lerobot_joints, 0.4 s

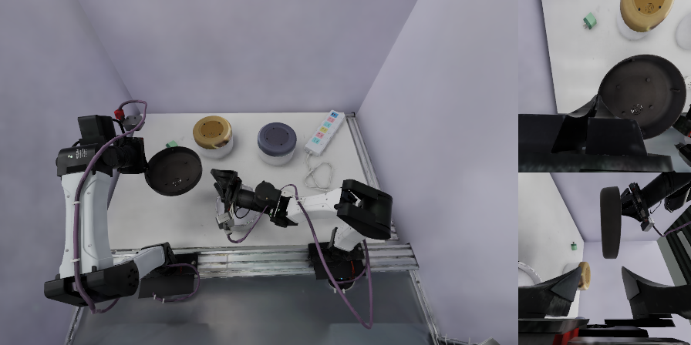R joints 65 92 38 56 -6 -87, 212 110 228, 33 94 3, 3 -4 100, 84. L joints 8 68 83 -68 8 9, 259 322 273, 62 -6 -78, -8 -100 1, 2. Camera -135 6 857, 51 -5 -86, -8 -100 2
{"right_j1.pos": 65.2, "right_j2.pos": 91.6, "right_j3.pos": 37.6, "right_j4.pos": 55.5, "right_j5.pos": -5.8, "right_j6.pos": -87.2, "right_grip.pos": 96, "left_j1.pos": 7.6, "left_j2.pos": 67.7, "left_j3.pos": 83.4, "left_j4.pos": -68.4, "left_j5.pos": 7.8, "left_j6.pos": 9.4, "left_grip.pos": 2}

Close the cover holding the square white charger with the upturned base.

{"right_j1.pos": 65.4, "right_j2.pos": 91.8, "right_j3.pos": 38.5, "right_j4.pos": 55.2, "right_j5.pos": -6.2, "right_j6.pos": -87.3, "right_grip.pos": 97, "left_j1.pos": 7.6, "left_j2.pos": 68.0, "left_j3.pos": 83.2, "left_j4.pos": -68.1, "left_j5.pos": 7.9, "left_j6.pos": 9.5, "left_grip.pos": 0}
